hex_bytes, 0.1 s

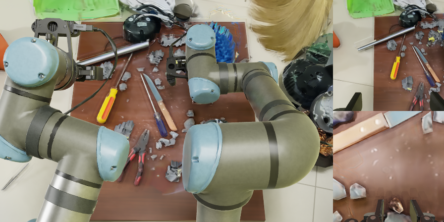R 92 1239 653, 0 100 0, 0 0 100, 38. L -208 842 495, 1 89 47, 100 1 -4, 87. Camera 1263, 0 90 43, 100 0 0

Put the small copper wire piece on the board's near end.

8007FC812800800800906800800800800800800008
